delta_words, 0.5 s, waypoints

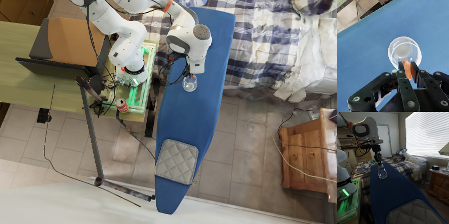R 122 992 492, -1 100 -2, 66 2 75, 17. Camera 1140, 0 96 27, 100 0 0

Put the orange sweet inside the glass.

R right 2 down 19 away 5 tipaway 1 tipright 1 close 17
